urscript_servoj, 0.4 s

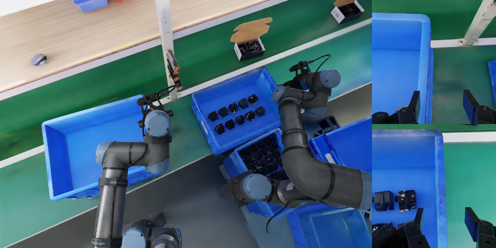R joints -127 -93 -112 -43 106 -35, 412 -691 234, 45 1 -89, 0 -100 -1, 53. L joints -114 -81 -99 -67 101 -21, 439 17 403, 44 0 -90, -2 -100 -1, 53. Camera 91 20 1270, 29 -12 -95, -39 -92 0
servoj([-2.2161, -1.6163, -1.9623, -0.7565, 1.8519, -0.6077]) # right
rq_move(101) # right
servoj([-1.9903, -1.4083, -1.7225, -1.1677, 1.7542, -0.3714]) # left
rq_move(102) # left

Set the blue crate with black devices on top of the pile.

servoj([-2.0523, -1.4097, -1.7224, -1.1510, 1.7789, -0.4330]) # left
rq_move(103) # left
